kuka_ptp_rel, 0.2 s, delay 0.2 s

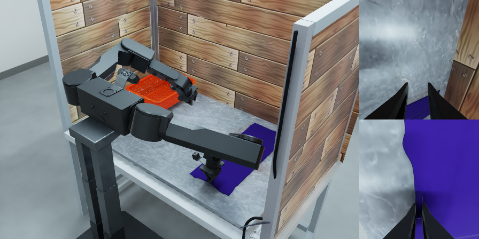R joints -68 65 111 -110 -43 28 51, 264 -306 23, -1 2 -100, 100 -2 -1, 8. L joints 92 -15 -117 78 -121 8 54, 572 45 155, 51 2 -86, 86 3 51, 29. Camera -787 -993 1208, 64 53 -56, 64 -77 0

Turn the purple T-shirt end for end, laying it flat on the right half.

R: PTP_REL {A1 0.06, A2 -0.06, A3 -0.02, A4 -0.02, A5 0.04, A6 -0.01, A7 -0.03}
R: GRIP(0.0)
L: GRIP(29.8)
